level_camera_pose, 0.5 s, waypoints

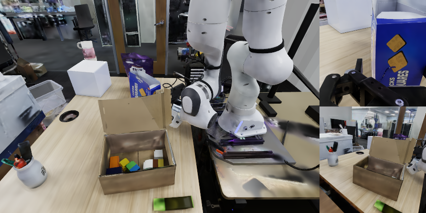R -35 472 690, -69 18 71, 72 1 69, 87. Camera 537, 0 60 80, 100 0 0
R491618422431518571572501569087

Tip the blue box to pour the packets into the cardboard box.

R492619424431521569571500570087
